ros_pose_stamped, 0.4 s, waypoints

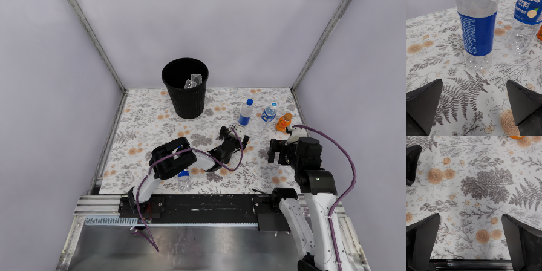R 188 -303 185, 79 1 -61, 1 -100 0, 86. L 340 -147 99, 90 -43 -6, -44 -90 -3, 87. Camera -123 11 855, 51 1 -86, 0 -100 -1
right_pose: {position: {x: 0.1880, y: -0.3035, z: 0.1851}, orientation: {x: -0.898, y: -0.006, z: -0.439, w: 0.003}}
right_gripper: {position: 0.0865}
left_pose: {position: {x: 0.3398, y: -0.1471, z: 0.0992}, orientation: {x: 0.708, y: -0.175, z: 0.670, w: 0.142}}
left_gripper: {position: 0.0872}

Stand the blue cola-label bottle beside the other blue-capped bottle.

right_pose: {position: {x: 0.1879, y: -0.3036, z: 0.1850}, orientation: {x: -0.899, y: -0.006, z: -0.439, w: 0.003}}
right_gripper: {position: 0.0872}
left_pose: {position: {x: 0.2987, y: -0.0524, z: 0.1060}, orientation: {x: 0.856, y: -0.138, z: 0.490, w: 0.093}}
left_gripper: {position: 0.0875}
